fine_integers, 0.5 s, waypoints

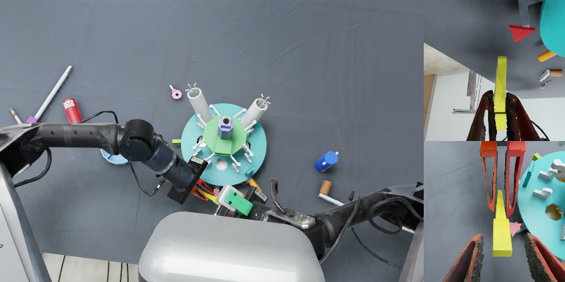R 252 -1 150, 28 64 -72, 90 -43 -3, 33. L 271 43 131, -31 -63 -71, 90 -44 0, 9. Camera 159 23 1027, 26 3 -96, 10 -99 0
25194,-138,14982,-21844,-13580,-8657,3306,27105,4330,13086,21937,13707,-8999,905

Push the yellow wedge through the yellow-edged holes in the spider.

25226,-6,14941,-21832,-13574,-8652,96,27107,4323,13087,21937,13709,-9000,0
